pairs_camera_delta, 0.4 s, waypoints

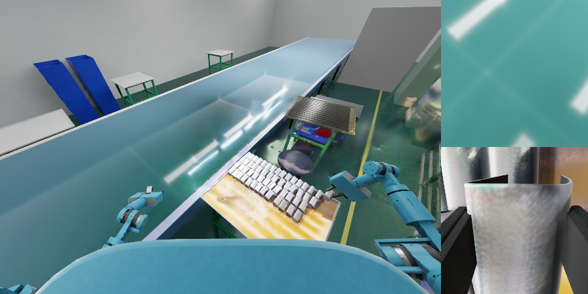R 631 260 851, -18 54 82, 63 70 -33, 36. L -393 275 909, 1 -1 100, 100 -3 -1, 72. Base. Camera 905, -3 -73 -68

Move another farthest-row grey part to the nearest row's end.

R: position x=-108 y=+93 z=-49 rotation rx=-0.1 ry=-3.2 rz=-4.3 grip=-3 | L: position x=+0 y=+0 z=+0 rotation rx=+0.0 ry=-0.1 rz=+0.0 | base forward=+0 left=+0 turn_left=+0.1
